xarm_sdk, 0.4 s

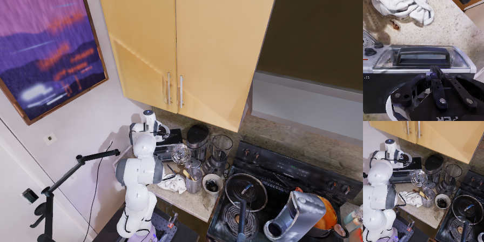R 481 238 268, 6 5 -100, -59 81 0, 0. Camera -270 -412 1354, 67 36 -66, 47 -88 0
arm.set_servo_cartesian([480.5, 237.5, 267.8, 179.8, 4.2, -144.2])
arm.set_gripper_position(4)

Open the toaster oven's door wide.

arm.set_servo_cartesian([480.7, 236.7, 259.3, 179.8, 4.1, -144.2])
arm.set_gripper_position(1)
